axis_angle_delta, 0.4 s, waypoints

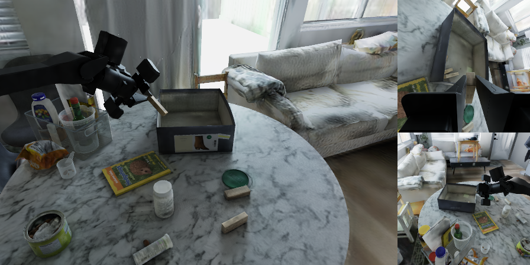R 612 1 232, 80 1 -59, 52 -49 70, 11. Camera 136 -510 565, 69 46 -56, 57 -82 2

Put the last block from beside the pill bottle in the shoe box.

position: 2.8 2.6 2.5; rotation: 0.87 -0.25 -0.43 15.7; gripper: 0.0
